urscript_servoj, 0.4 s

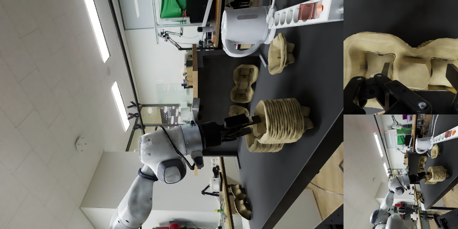R joints 79 51 -86 -155 90 131 121, 397 -142 120, 25 -3 -97, -35 -93 -6, 82. Camera -30 -588 298, 73 68 11, 7 9 -99
servoj([1.3720, 0.8942, -1.5055, -2.7012, 1.5671, 2.2906, 2.1130])
rq_move(18)

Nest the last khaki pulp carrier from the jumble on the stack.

servoj([1.7481, 0.9288, -1.6870, -2.7677, 1.3796, 2.2535, 2.2324])
rq_move(17)
